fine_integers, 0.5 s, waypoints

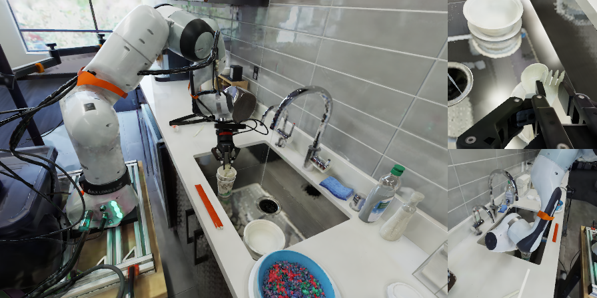R 446 94 167, -21 -74 -64, -97 24 4, 22. Camera 105 -601 774, 35 76 -55, 92 -39 5
44589,9394,16697,14705,-18345,6450,2235

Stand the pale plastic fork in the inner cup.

45269,9265,16520,14749,-18579,6983,0
